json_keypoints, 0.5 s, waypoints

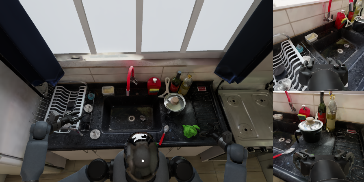R 294 -465 159, 76 28 -58, 35 -94 0, 103. L 385 411 201, 59 -47 -66, -63 -78 0, 44. Camera -84 23 1232, 54 -2 -84, -3 -100 0
{"right": {"points": [202.5, -499.1, 228.9, 272.9, -407.5, 159.3, 315.4, -523.2, 159.3]}, "left": {"points": [314.7, 468.2, 279.7, 365.1, 386.4, 200.9, 405.5, 436.5, 201.0]}}

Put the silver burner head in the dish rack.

{"left": {"points": [228.4, 423.9, 225.2, 276.8, 342.9, 144.7, 317.4, 391.8, 145.0]}}
